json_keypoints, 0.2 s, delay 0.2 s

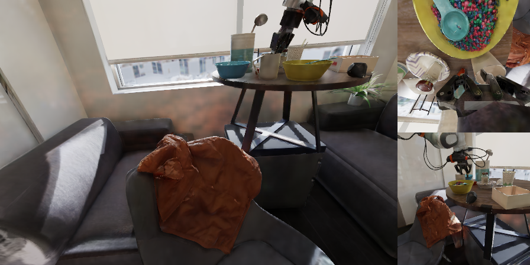R 696 -154 88, 30 6 -95, -18 98 1, 40. Camera 177 522 148, 78 -41 -47, -49 -87 -6
{"arm": {"points": [660.6, -161.9, 202.3, 701.7, -184.1, 87.8, 690.8, -124.6, 88.3]}}

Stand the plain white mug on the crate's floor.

{"arm": {"points": [660.6, -162.0, 202.4, 698.2, -164.5, 88.0, 694.4, -144.2, 88.1]}}
